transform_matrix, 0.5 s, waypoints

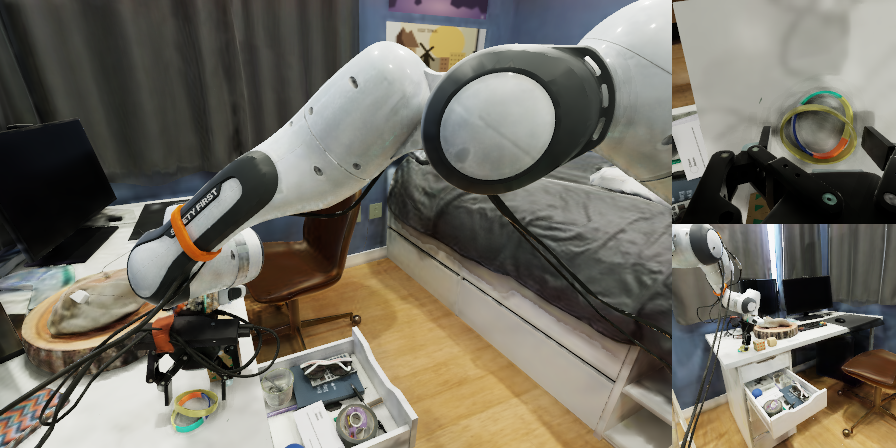R 486 520 20, -26 17 -95, 28 96 9, 88. Camera 11 466 524, 83 -39 -39, -43 -90 -2
matrix: -0.927 0.275 -0.256 0.486 0.238 0.957 0.167 0.520 0.291 0.094 -0.952 0.020; gripper: 0.088

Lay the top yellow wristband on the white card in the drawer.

matrix: -0.930 0.274 -0.246 0.489 0.238 0.957 0.168 0.522 0.282 0.098 -0.954 0.017
